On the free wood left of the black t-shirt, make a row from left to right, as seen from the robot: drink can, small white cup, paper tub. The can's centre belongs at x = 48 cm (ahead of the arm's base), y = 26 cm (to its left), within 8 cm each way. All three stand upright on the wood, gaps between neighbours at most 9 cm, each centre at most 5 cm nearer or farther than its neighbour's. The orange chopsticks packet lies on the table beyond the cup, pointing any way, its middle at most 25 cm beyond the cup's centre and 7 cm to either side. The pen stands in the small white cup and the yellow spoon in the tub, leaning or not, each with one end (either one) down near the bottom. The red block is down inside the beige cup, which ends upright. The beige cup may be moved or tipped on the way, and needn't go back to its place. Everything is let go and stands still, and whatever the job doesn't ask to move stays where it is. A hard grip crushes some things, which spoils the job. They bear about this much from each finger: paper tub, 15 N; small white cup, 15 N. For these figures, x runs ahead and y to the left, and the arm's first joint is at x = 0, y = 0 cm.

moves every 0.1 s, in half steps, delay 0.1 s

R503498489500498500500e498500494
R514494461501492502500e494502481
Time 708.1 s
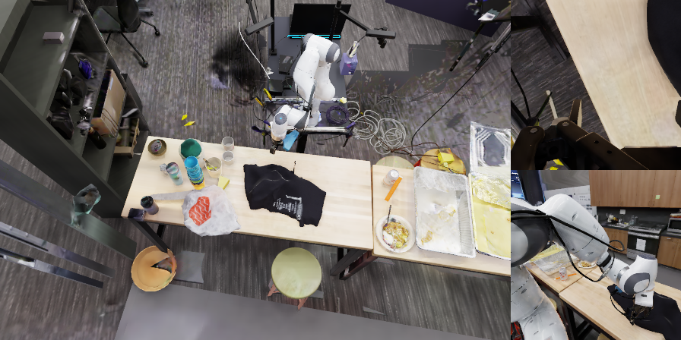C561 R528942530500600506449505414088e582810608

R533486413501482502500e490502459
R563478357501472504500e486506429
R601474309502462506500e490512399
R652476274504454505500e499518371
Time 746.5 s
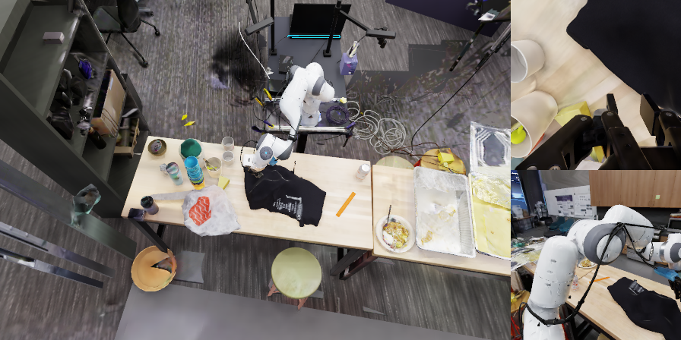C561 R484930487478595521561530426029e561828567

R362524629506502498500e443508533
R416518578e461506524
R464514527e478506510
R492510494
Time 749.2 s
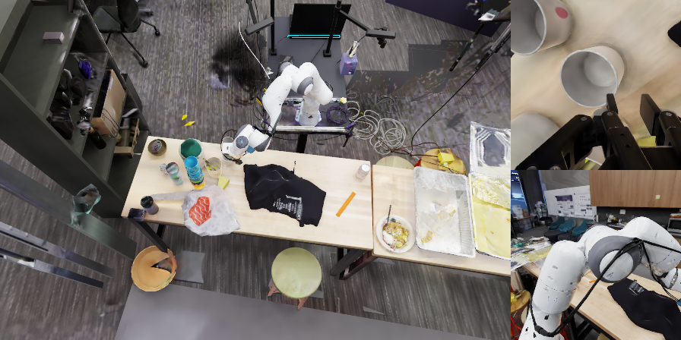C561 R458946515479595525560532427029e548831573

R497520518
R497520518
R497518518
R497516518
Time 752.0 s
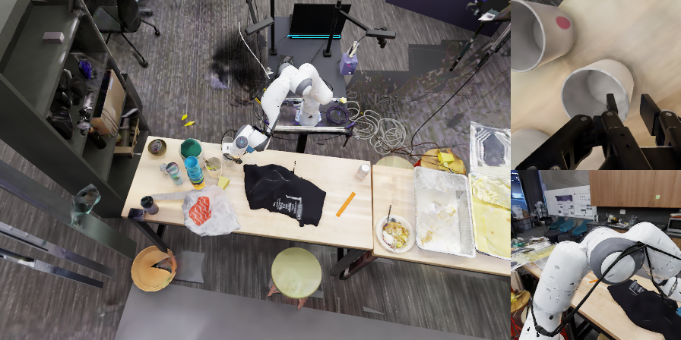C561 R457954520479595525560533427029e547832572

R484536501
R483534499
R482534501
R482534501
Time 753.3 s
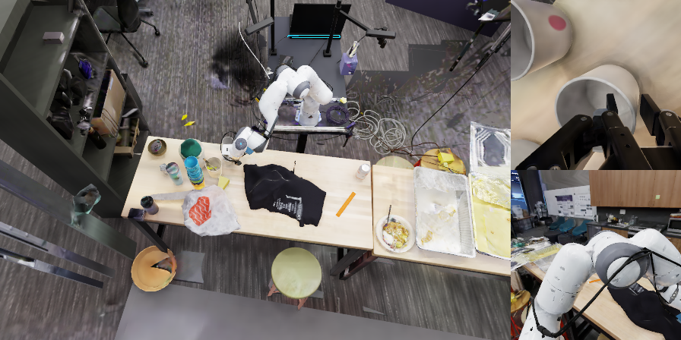C561 R455961522479594525560533427029e544835571

R494500493
R498498494
R501498496
hold
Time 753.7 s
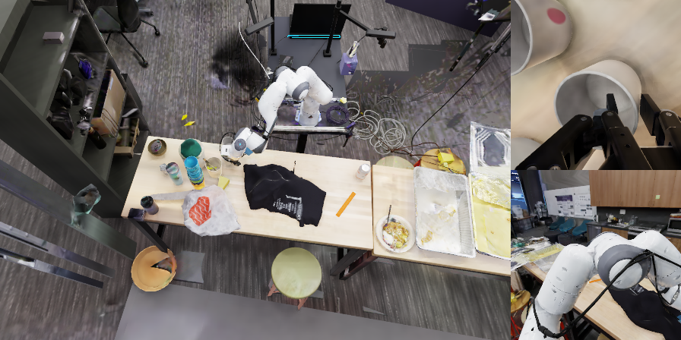C561 R454962521478594525560533427029e543836570

hold
R503500503
R503500503
R503500503
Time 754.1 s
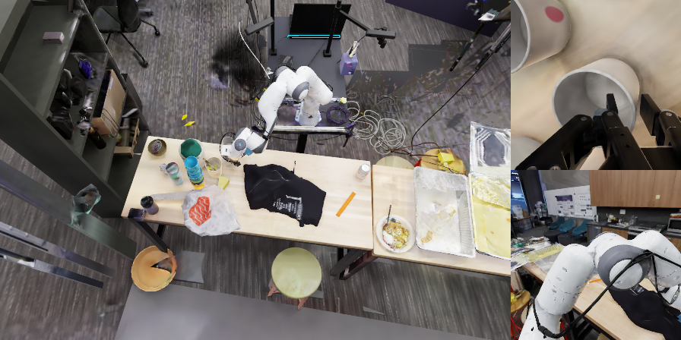C561 R454962521478595524560533427029e543836570

R503500503
R503498503
R503498503
R503498503
R503498503502500499478
R502498501502500499478
R501498502502500499482
R500498500502500499491
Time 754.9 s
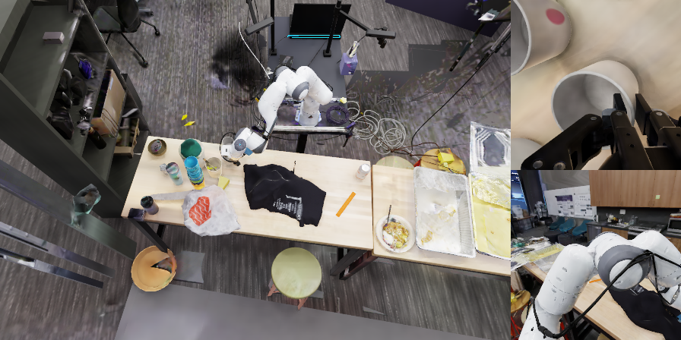C561 R454962521479594525560533427007e543836570

hold
R498498501
R494498502
R493498506
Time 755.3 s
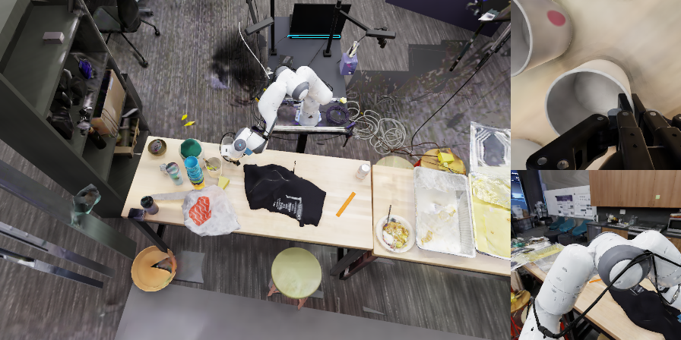C561 R454962521479594526560533427007e543836570

R491494507
R490490509
R490476509
R493462510
R496442507
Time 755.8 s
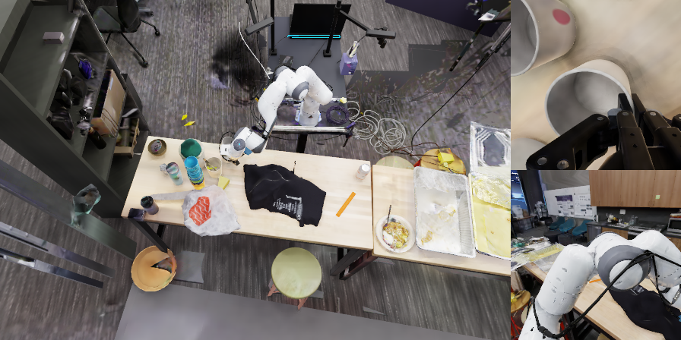C561 R453961522479594526559533426007e543836571

R500428506
R505412505
R509404502
R514398498
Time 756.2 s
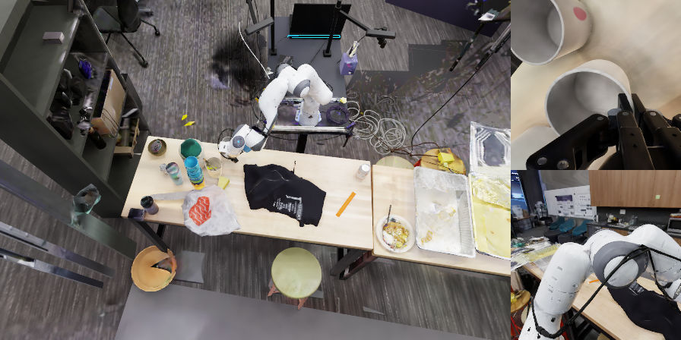C561 R452951522478594527558535426007e545833573

R517396495497496497500
R520426496496496495500
R518458497496496495500
R518486499496496493500
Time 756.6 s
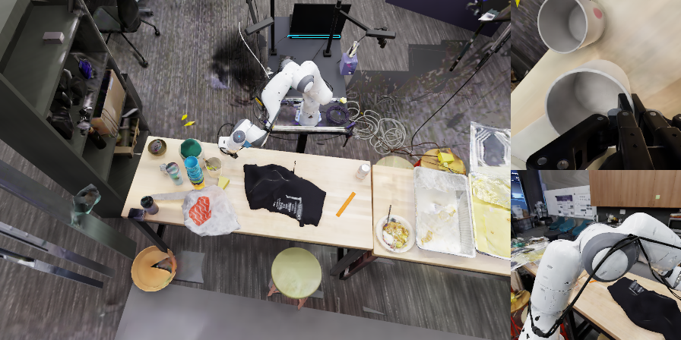C561 R452937522476593528558536427007e550828576

R516500499496496493500
R516504499496496493500
R516504499496498493500
R513502501496498495500
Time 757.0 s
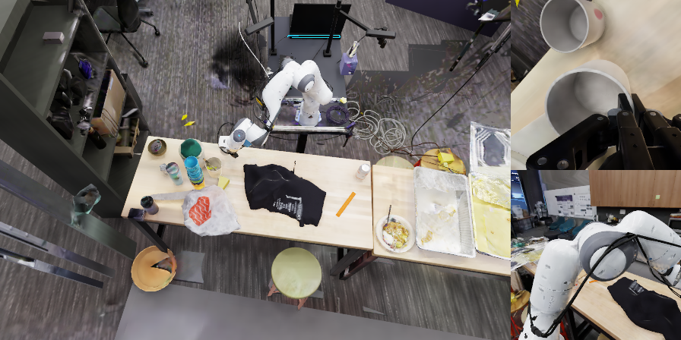C561 R452937522477593527558536427007e550828576

R509500502
R505496503
R503496503
R501496502
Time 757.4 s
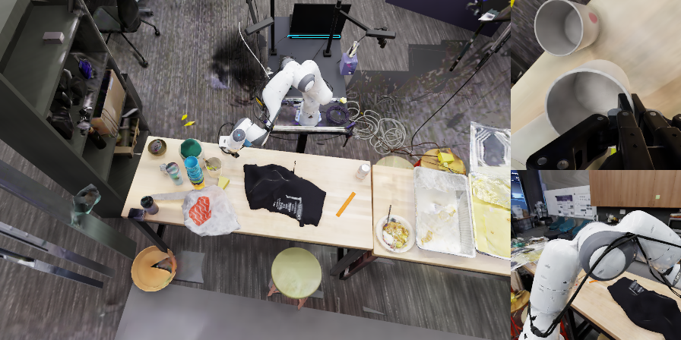C561 R454937522479594526560533427007e550827577

hold
hold
R496502499
R496502499
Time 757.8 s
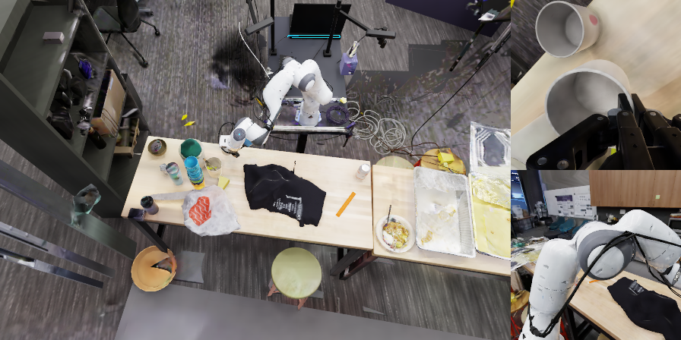C561 R454936522479594526560533427007e551827577

R496502499
R496502499
R498502499
hold
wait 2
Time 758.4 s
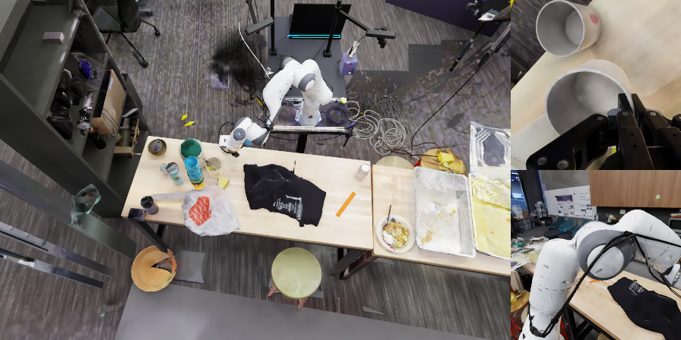C561 R454937522479594525560533427007e551827577

R527492499499502498500
R553482497
R580474496498506499500
R596468495498508499500
R607468494498510499500
R610470498498510499500
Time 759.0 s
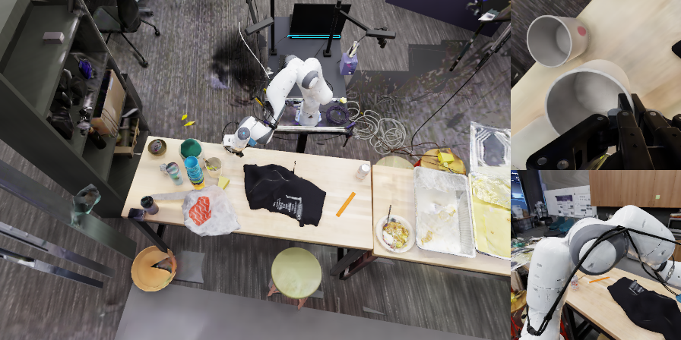C561 R464934520480595524559531426007e557823580

R612474497499510498500
R610478498499512498500
R609482496499512498500
R609484496499512498500
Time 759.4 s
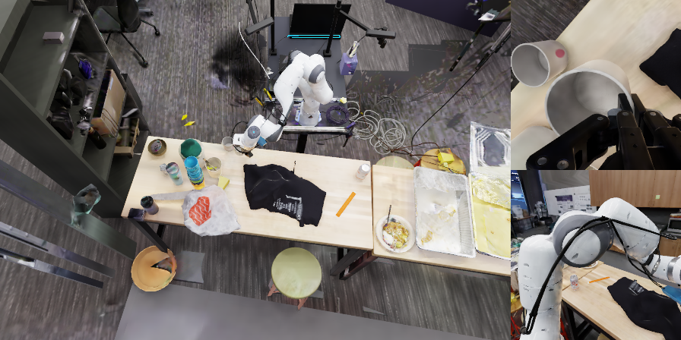C561 R477932518481596522558529424007e563819583

R609486494501512498500
R606488493502512499500
R605488489502512499500
R603490489500512500500
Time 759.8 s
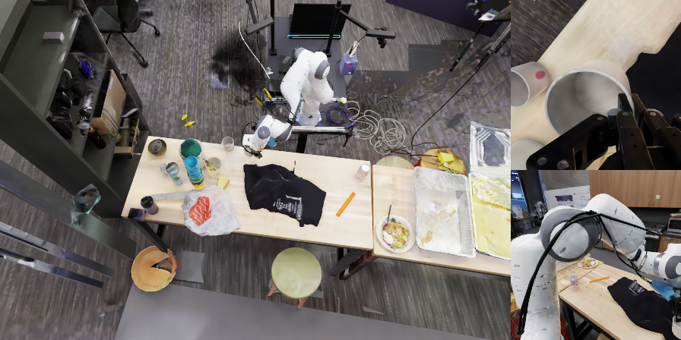C561 R493931515483596521556527422007e570816587

R603490489499512498500
R601490490501512498500
R601488490502512499500
R601490490502512499500
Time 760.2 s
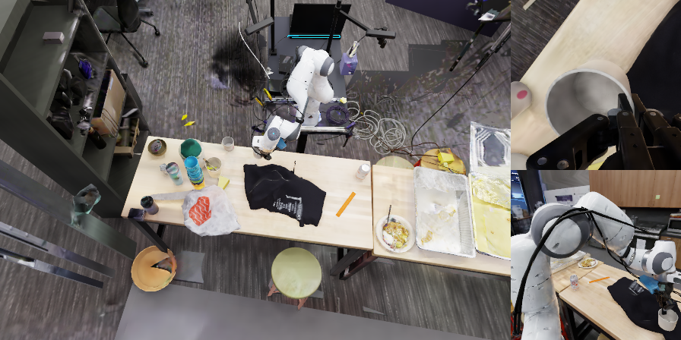C561 R505931512485597520554525420007e574814589

R601490490502512499500
R602490492500512500500
R600492492500512500500
R600492492502512499500
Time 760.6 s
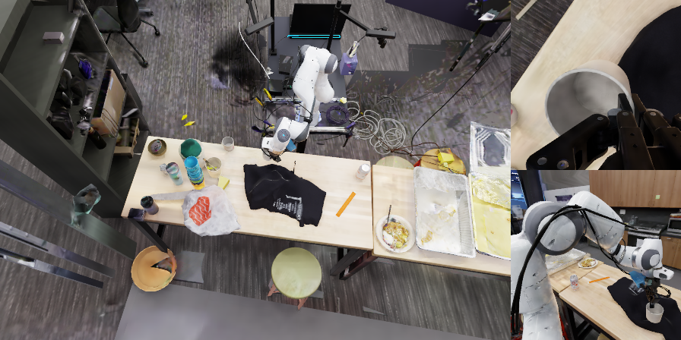C561 R522932509487597519551523417007e578813591

R600492492502512499500
R599494490502512499500
R598494493501512502500
R598496493501512502500
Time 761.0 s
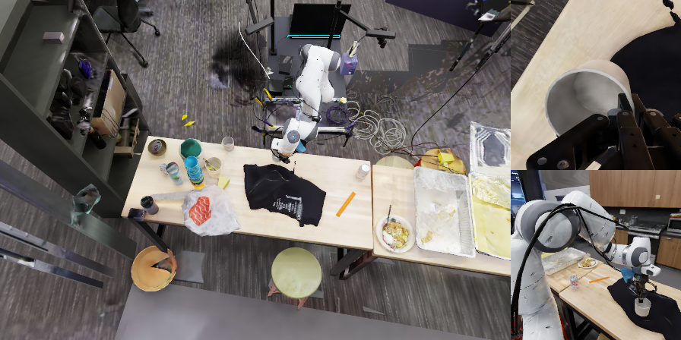C561 R536933506488598518548521415007e582812593

R598496493501510502500
R598496493500510500500
R597498491500510500500
R595498491500512500500
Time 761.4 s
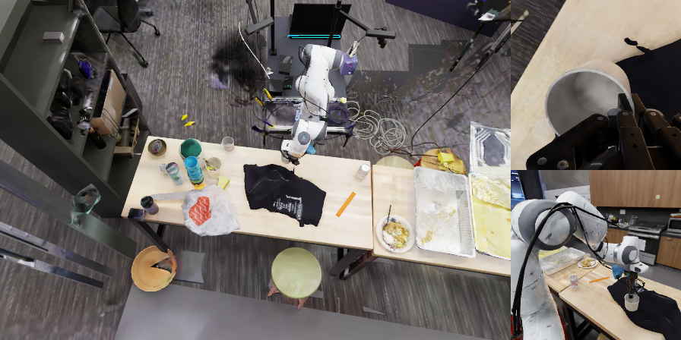C561 R548934504489598518547521414007e584812593

R595500491500512500500
R595502491500512500500
R597502489499510502500
R597504489499510502500
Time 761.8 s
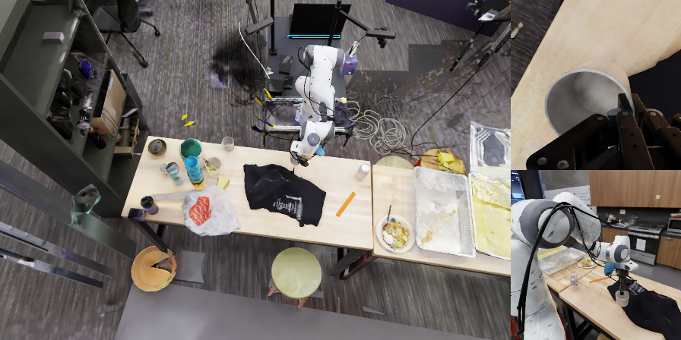C561 R562935502491598517544519412007e587812594

R596504487498510501500
R596506485496512501500
R595506483496512501500
R597508483496512501500
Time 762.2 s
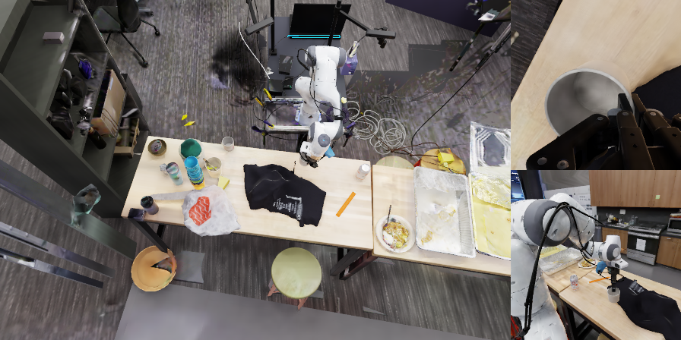C561 R576936501492598516541518411007e589812593

R599510482498510499500
R598514480498510499500
R600516478498510499500
R600516478499512498500
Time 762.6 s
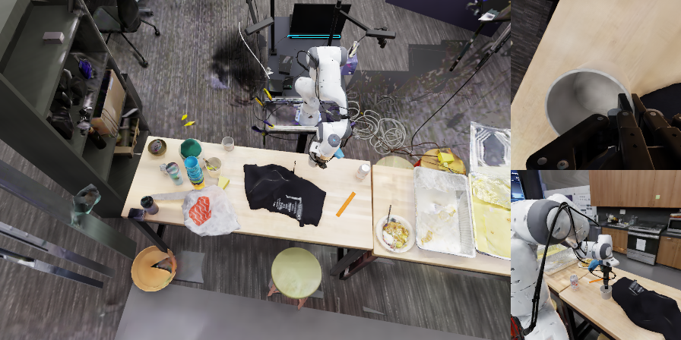C561 R590937499492599514538516409007e590812593

R603516475499512498500
R604514472499512496500
R606514470499510496500
R606512470499510496500
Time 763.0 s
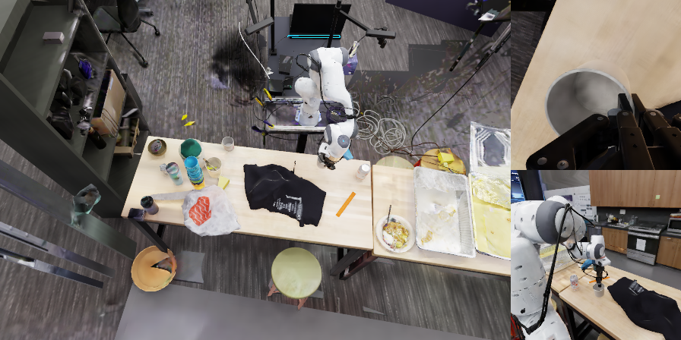C561 R605940498493599513535514407007e591813590

R606512470499510496500
R607512467499512498500
R605518468499510498500
R604522464499510498500
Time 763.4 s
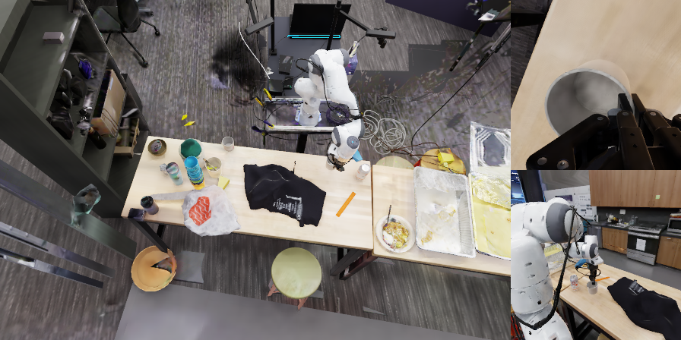C561 R617941496495599512532513406007e592814586

R593536461500508500500
R585548457500508500500
R571560457
R558562456
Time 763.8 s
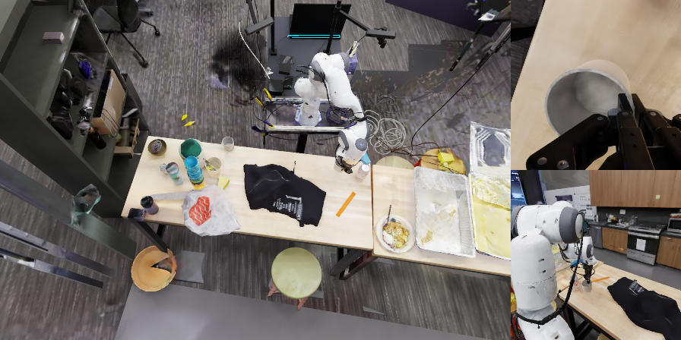C561 R631946493497599511530511405007e592817578

R547558460
R534542465
R526534468
R522528469
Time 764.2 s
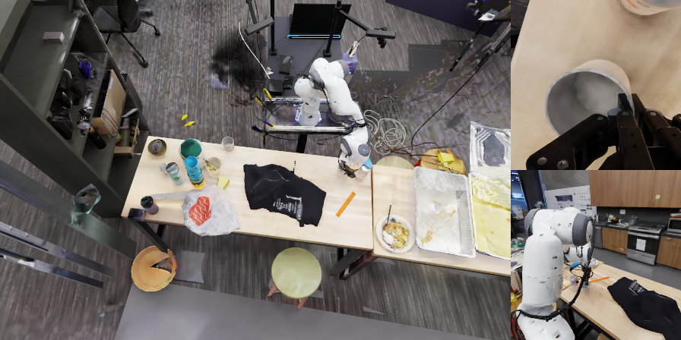C561 R636954491498599512529512405007e591821569

R518526470
R519526472
R516522475
R514522477
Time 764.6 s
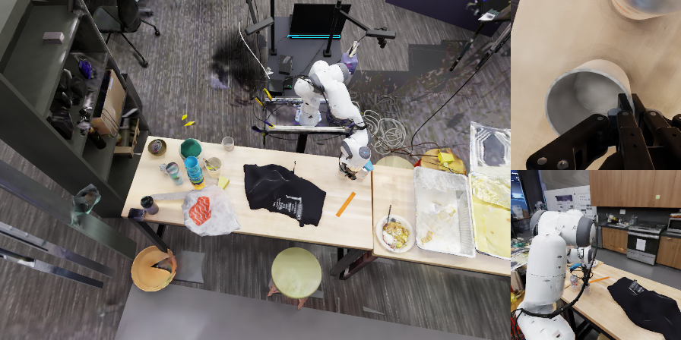C561 R637957490498599512529512405007e591823566

R510522478
R510522478
R509520479
R509514481
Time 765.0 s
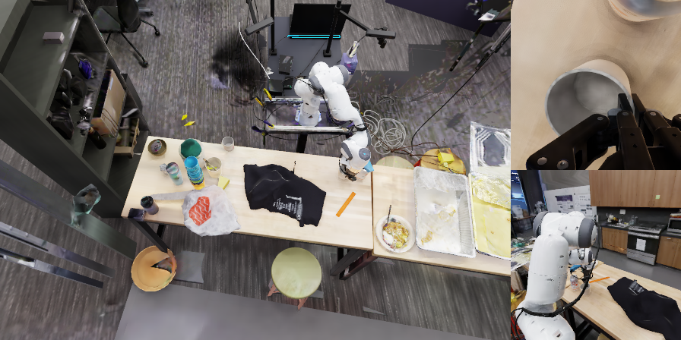C561 R638959489498599512529512405007e591824564

R509510481
R509506481
R507504481
R507504481
R507504481
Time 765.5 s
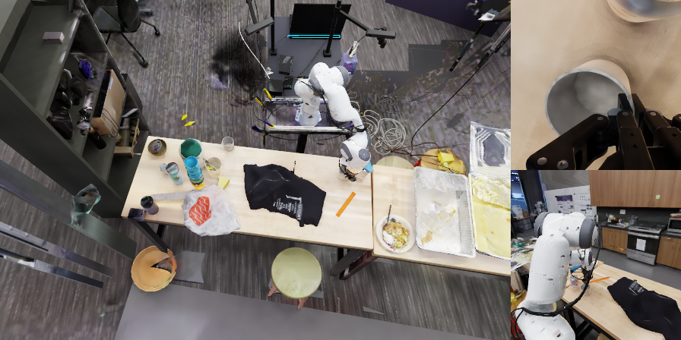C561 R638960489498599512529512405007e591825563

R506504486
R505504490
R501502496
hold
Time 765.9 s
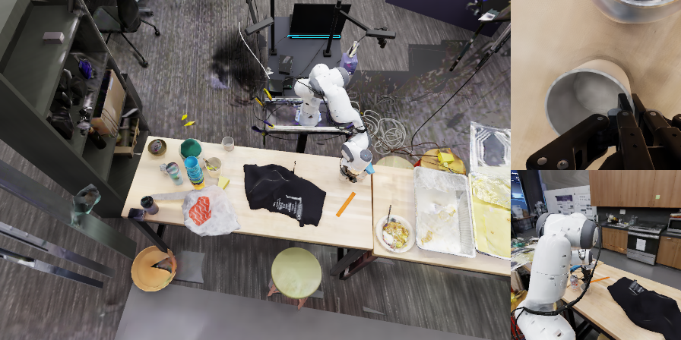C561 R639961487497599511528511405007e591826562

R497498503
R497496503
R497496505
R497496505
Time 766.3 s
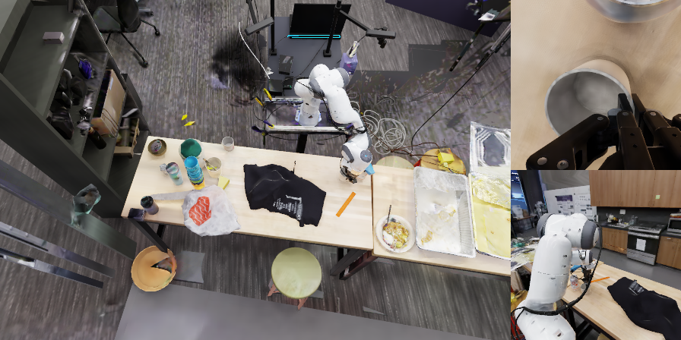C561 R639961486497599511528512405007e591826561

R499496502
R499496502
hold
hold
R499496502500498500522
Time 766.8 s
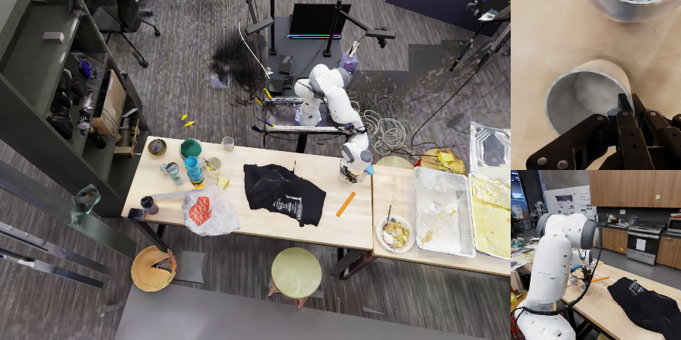C561 R639961487497599512528512405007e591826561

R499496502500498500522
R499496502500498500518
R499496502498498501510
R501462498
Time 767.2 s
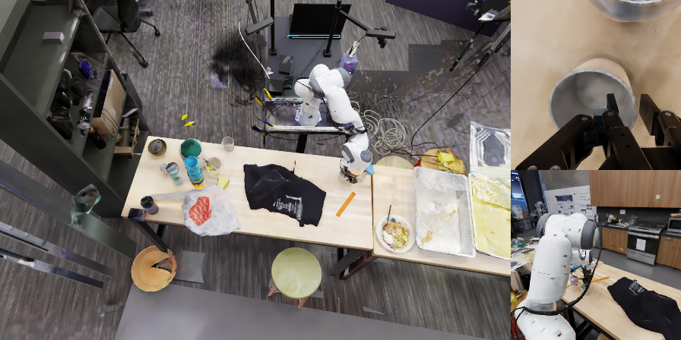C561 R639961487497599512528512405029e592826562

R501430496
R503400495
R504382499
R505412503
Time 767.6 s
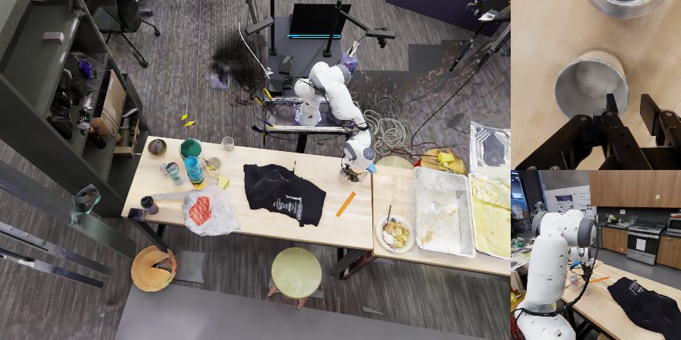C561 R639952485494599510528511405029e592823565

R502450506503500495500
R502486508505500495500
R502504508506500492500
R504510507506500492500
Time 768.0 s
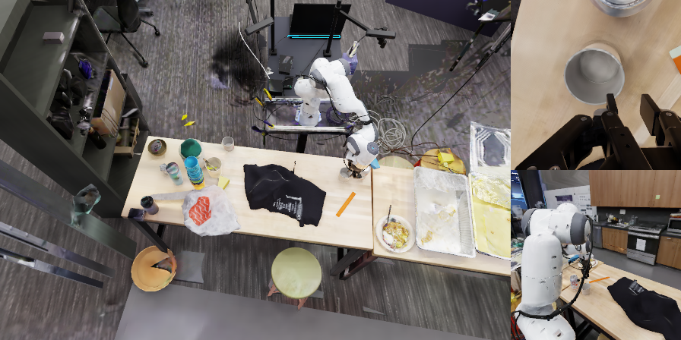C561 R638942485493599509528511405029e593820571

R506510507506500492500
R505508505504500493500
R505508505
R505506503
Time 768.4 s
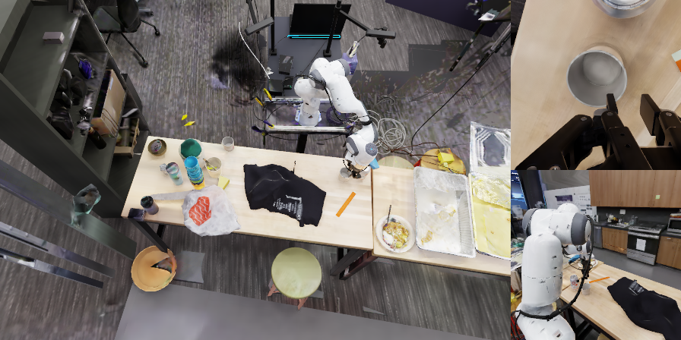C561 R638942486496599511528512405029e592820571

R504504499
R503502497
hold
hold
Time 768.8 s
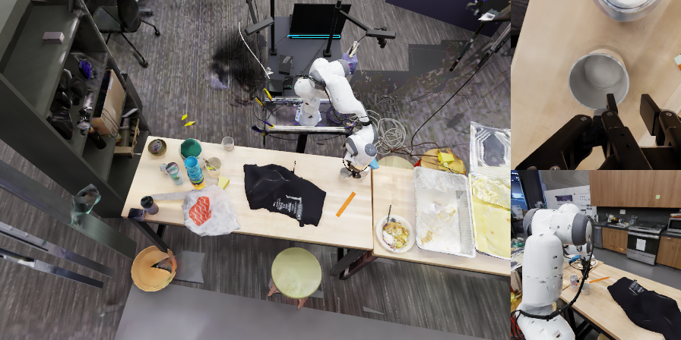C561 R639943486497599512528513405029e592820571

hold
R501500496
hold
hold
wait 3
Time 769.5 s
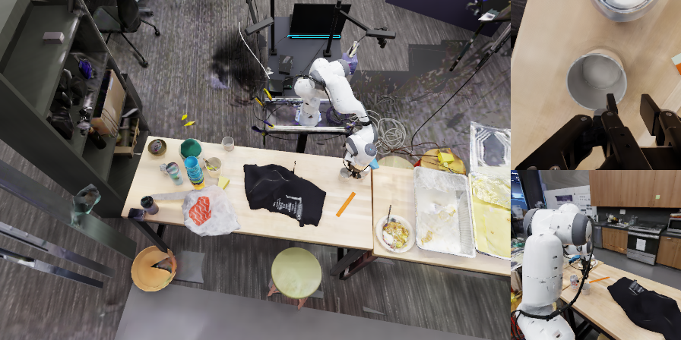C561 R639943486497599512528512405029e591820570

hold
R484498486500502500500e497502497
R439492447498508499500e484508486
R365480391495516497500e461516472
R266470336491526496500e435528456
R303476365493520498500e444526458
R233476358493524498500e425538449
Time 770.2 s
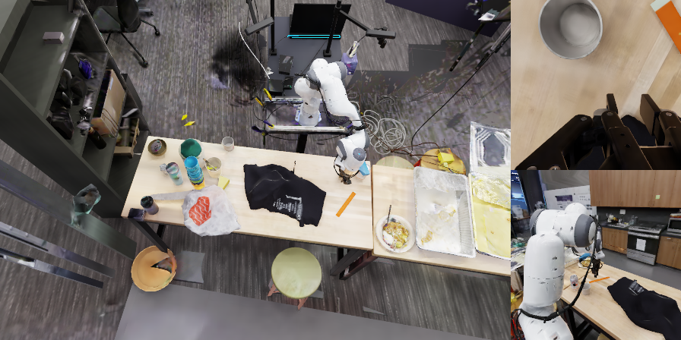C561 R618940471499600507520507402029e587821569

R322486409498516501500e449532459
R222474403497522503500e425540457
R294480436499516504500e447532467
R169468443498524509500e416544468
